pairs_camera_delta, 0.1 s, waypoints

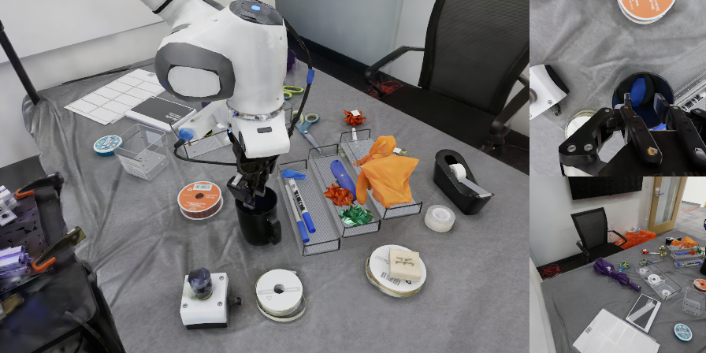R -20 38 695, -3 71 70, 52 -59 62, 36. Camera 601, -6 -75 -66

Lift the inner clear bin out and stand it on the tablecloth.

position x=+1 y=+1 z=+0 rotation rx=-0.1 ry=+0.4 rz=-0.7 grip=+1
